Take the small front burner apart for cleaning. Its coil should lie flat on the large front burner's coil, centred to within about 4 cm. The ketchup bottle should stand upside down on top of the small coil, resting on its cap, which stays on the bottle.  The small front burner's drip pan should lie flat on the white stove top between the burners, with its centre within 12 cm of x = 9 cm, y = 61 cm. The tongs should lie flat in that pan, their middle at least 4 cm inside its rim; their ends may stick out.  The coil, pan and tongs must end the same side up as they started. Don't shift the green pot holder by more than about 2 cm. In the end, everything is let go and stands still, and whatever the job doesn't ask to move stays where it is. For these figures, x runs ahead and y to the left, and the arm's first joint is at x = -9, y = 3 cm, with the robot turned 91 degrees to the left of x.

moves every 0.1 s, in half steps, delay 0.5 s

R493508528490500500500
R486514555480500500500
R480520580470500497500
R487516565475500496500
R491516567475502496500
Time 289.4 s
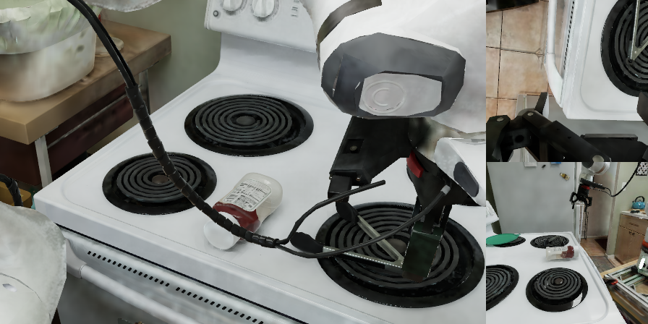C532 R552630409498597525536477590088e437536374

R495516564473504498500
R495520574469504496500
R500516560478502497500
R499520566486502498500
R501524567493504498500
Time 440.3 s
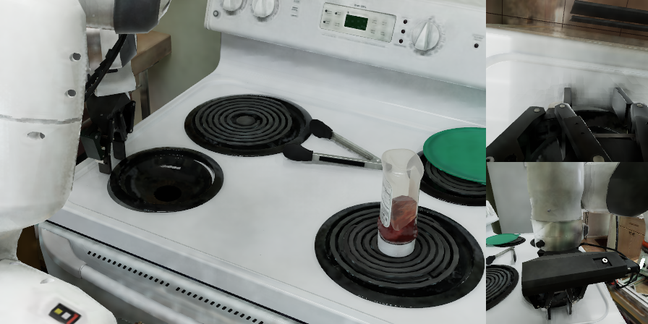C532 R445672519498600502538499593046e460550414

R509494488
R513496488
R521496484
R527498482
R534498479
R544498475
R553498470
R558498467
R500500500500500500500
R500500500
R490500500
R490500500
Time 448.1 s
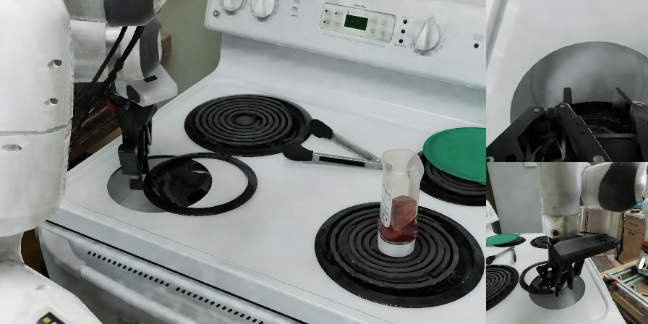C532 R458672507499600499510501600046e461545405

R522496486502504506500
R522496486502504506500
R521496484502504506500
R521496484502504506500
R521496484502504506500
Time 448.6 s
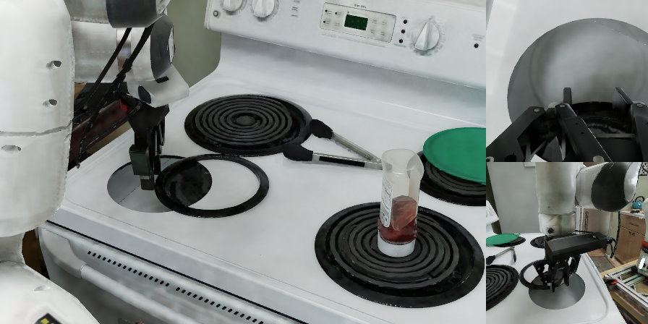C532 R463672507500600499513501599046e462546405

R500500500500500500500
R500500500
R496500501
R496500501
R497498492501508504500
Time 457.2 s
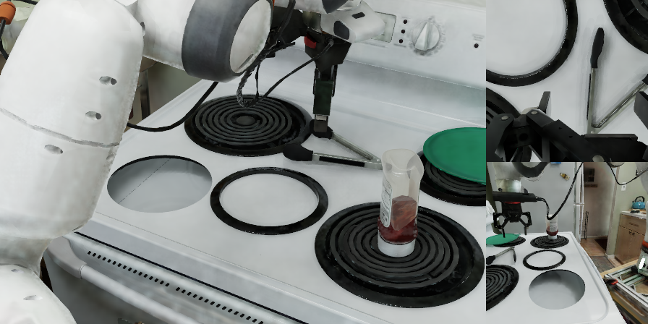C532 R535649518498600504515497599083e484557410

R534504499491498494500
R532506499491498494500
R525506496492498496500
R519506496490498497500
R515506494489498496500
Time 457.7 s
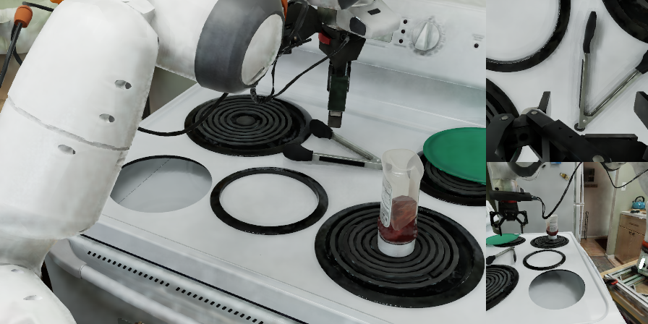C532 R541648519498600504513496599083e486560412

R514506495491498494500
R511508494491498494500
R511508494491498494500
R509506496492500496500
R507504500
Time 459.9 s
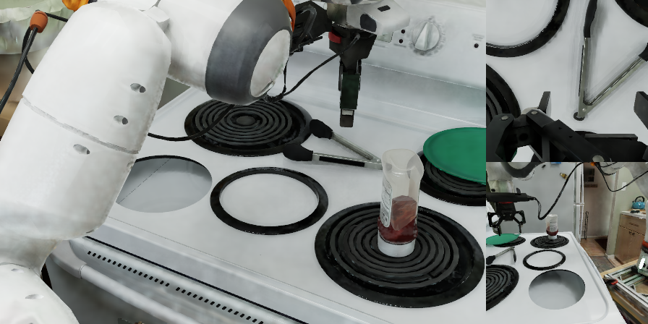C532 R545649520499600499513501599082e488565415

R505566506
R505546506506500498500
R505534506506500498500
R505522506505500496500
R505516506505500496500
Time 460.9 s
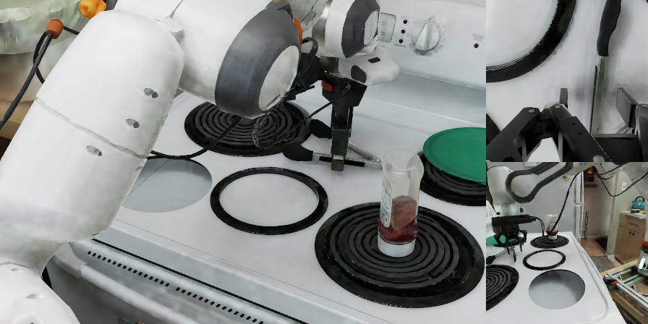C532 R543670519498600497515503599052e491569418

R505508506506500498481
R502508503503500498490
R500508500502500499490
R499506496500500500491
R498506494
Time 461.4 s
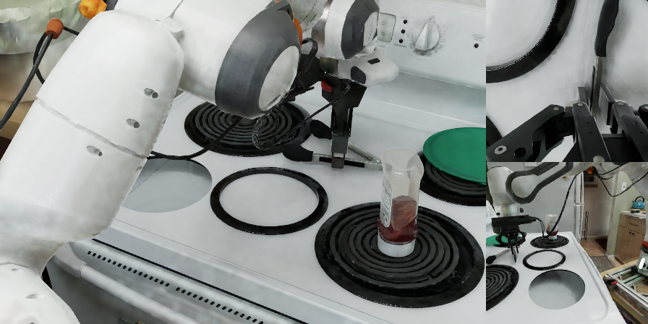C532 R543670519498600498515503599014e491569418

R498506494
R498506494
R498506494
R500490497
R502474499
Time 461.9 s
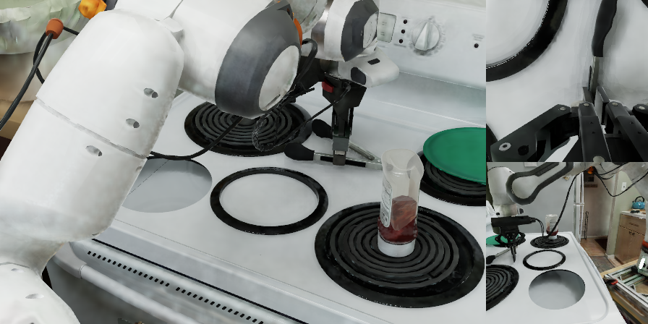C532 R544670520499600500515500599010e491569418

R502446499
R502418499
R502422499
R499432498
R494450499
R493466500
R491472502
R491476504
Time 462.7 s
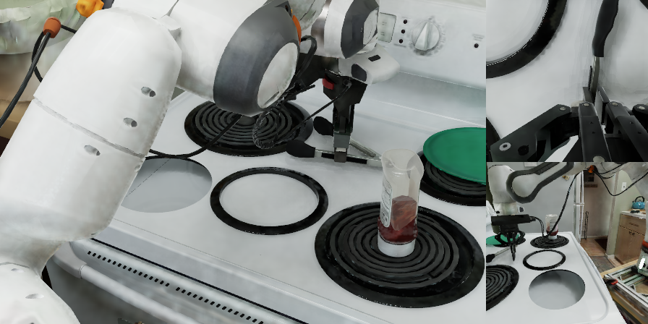C532 R544668520501600500515500599010e490568417

R491480504
R492488503
R496496501
hold
hold
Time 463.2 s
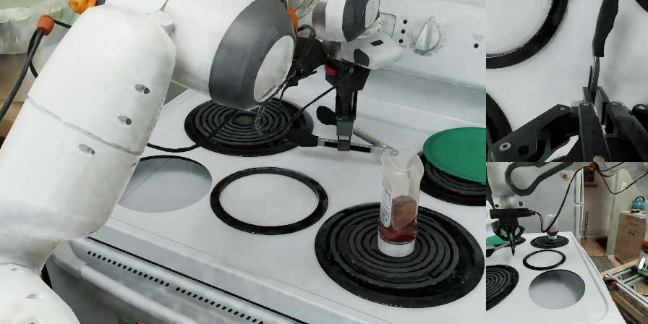C532 R545662520501600499515500599010e489567416

hold
hold
hold
hold
hold
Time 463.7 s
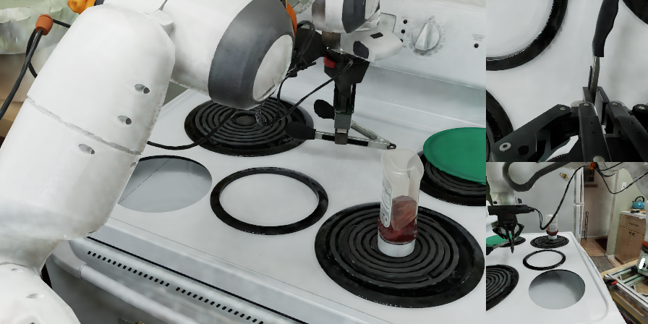C532 R544660520499600499515501599010e489567416

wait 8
R480500483
R458500461
R440498440
R451492444
R446488435
R441488429502504496491
R434490422502504496491
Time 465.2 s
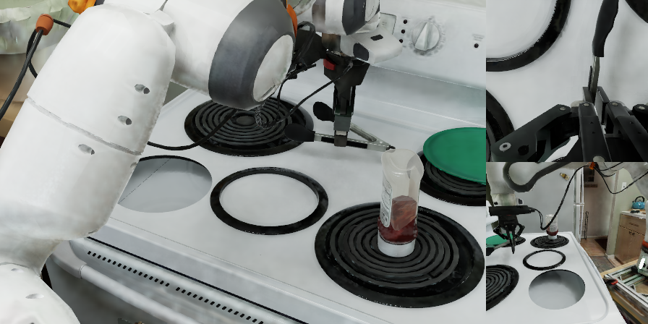C532 R543661519498600499514501599010e489566416

R429492416504504495491
R428492414502504493491
R433492418502504493491
R432494416502504493491
R431496419504504495491
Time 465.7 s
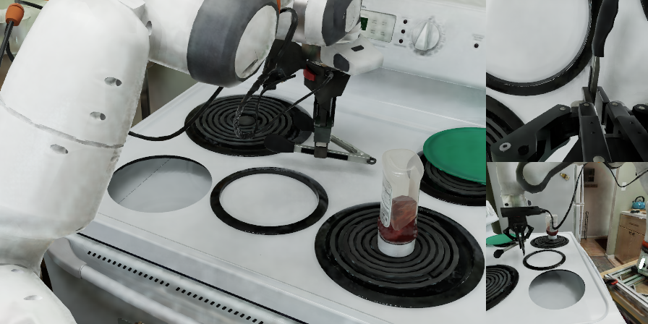C532 R533662511497600499513502599010e484557409

R439496426504504495491
R449506436504504495491
R459518446504504495491
R475522464504504495491
R487522480504504495491
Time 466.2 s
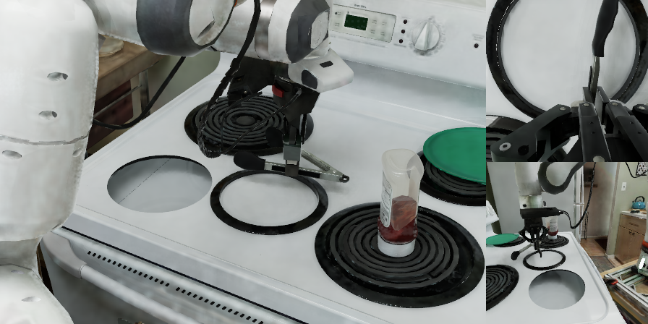C532 R520663498497600499513502599010e475548400

R497516492504504495491
R503512500504504495491
R506508505504504495491
R508506507504504495491
R508506507504504495491
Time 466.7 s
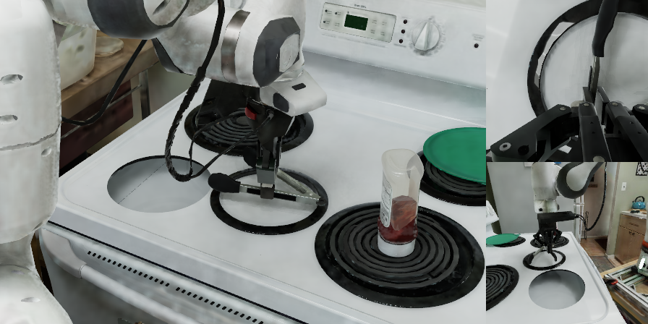C532 R511667488498600498513502599010e468543395

R508508507
R506508505502502496540
R506506505502502496540
R506506505500502497540
R508504507502502496530
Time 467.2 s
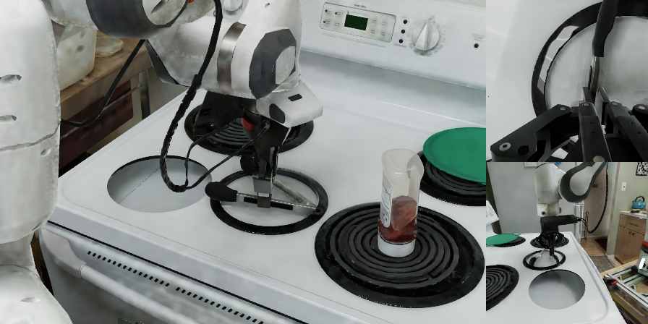C532 R511669487498600499514501599010e467542394

R509502508502502496520
R508502507502502496510
R506502505
R504502502
hold
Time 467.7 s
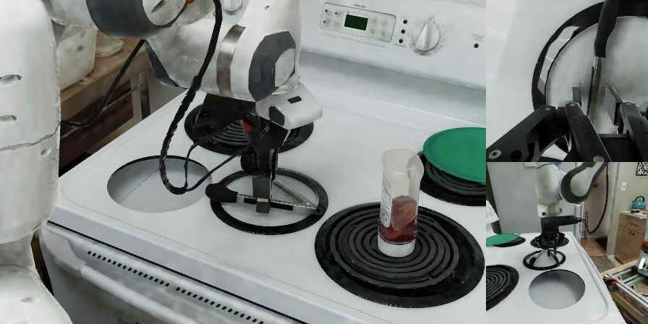C532 R510670486498600499514501599035e468543394

hold
hold
hold
hold
hold
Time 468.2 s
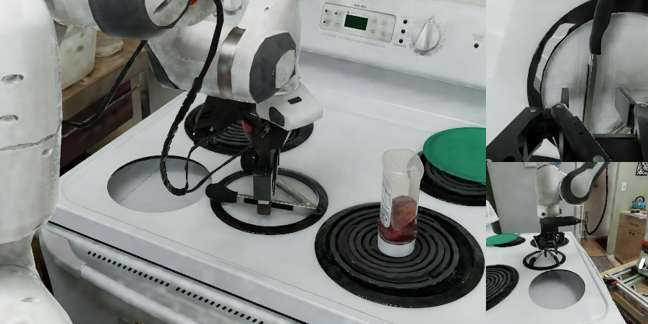C532 R511670487499600500515500599050e468543395

R500468500
R500438500
R498406497500500500509
R491382492498500501509
R481370484498500504522
R474368482496500505514
R470370480498498507526
R469372478499496508516
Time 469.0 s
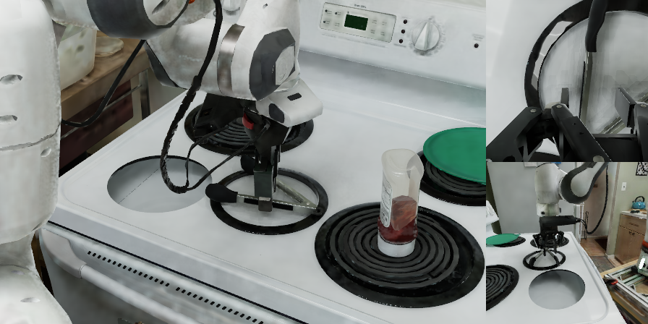C532 R512668488501600501515499599051e467542394

R472408483499496508514
R476442485499496508506
R480474490499496508500
R480490493498496511500
R482494493498496511500
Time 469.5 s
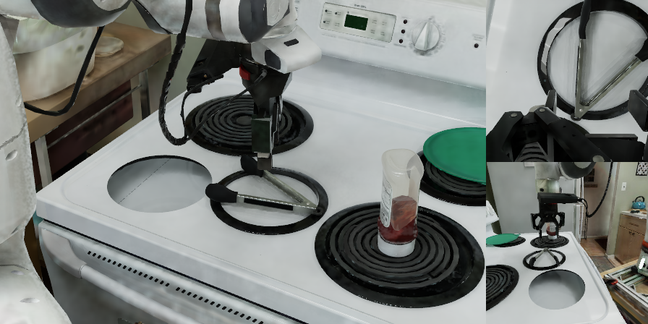C532 R512647487503600500516499599078e458538387

R482494493498496511500
R486492495499496508500
R492490499499498506500
R496490501
R498494501
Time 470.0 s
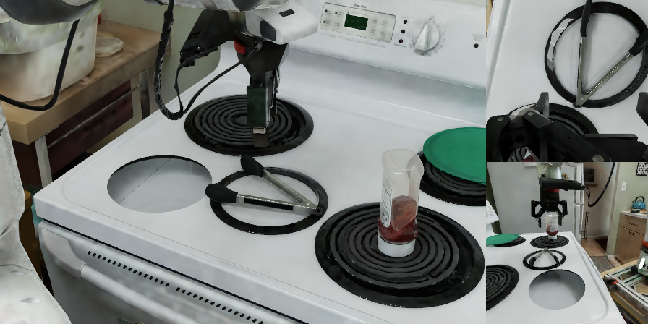C532 R510638486504600500516499599087e453537384

hold
hold
hold
hold
hold
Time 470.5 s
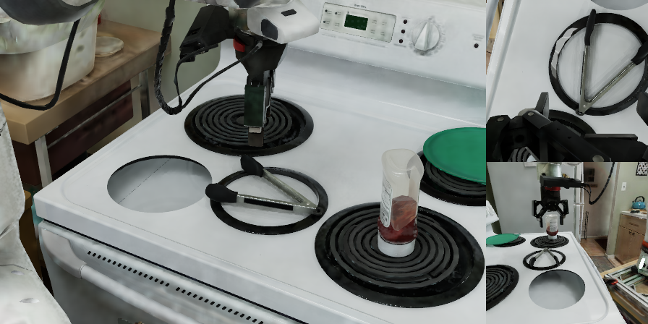C532 R508638485499600500515501599087e454537384

hold
hold
hold
hold
hold
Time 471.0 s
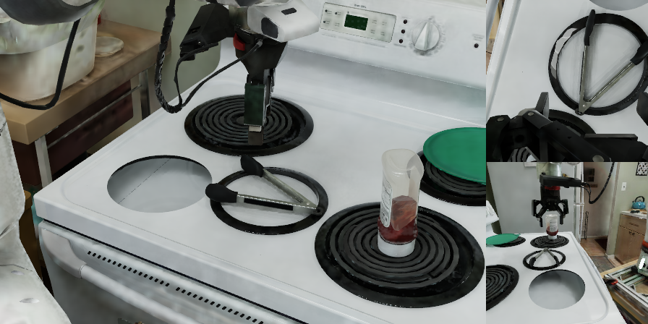C532 R508637486499600500515501599087e454537384

hold
hold
hold
hold
hold
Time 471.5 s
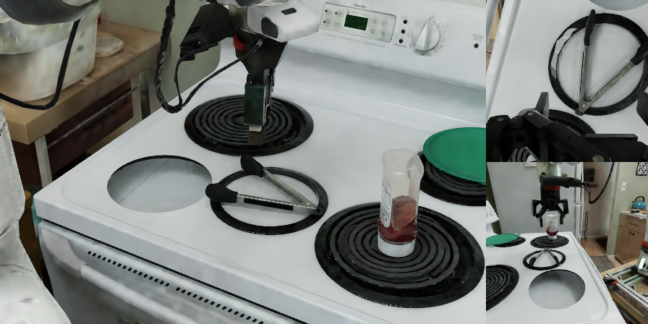C532 R508637486499600500515501599087e454537384

done
